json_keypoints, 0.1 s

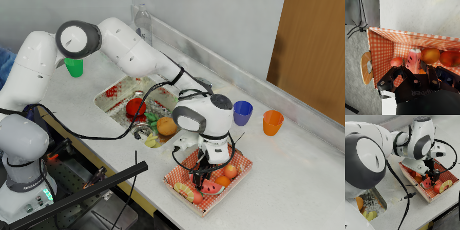R 387 -424 41, -22 -3 -97, 96 14 -22, 55. Camera -265 -872 1288, 49 44 -75, 67 -74 0
{"arm": {"points": [413.6, -420.7, 157.9, 350.7, -429.2, 49.4, 423.1, -419.0, 32.5]}}

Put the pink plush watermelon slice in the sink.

{"arm": {"points": [413.8, -423.3, 154.2, 353.2, -433.4, 44.5, 425.7, -421.1, 29.1]}}
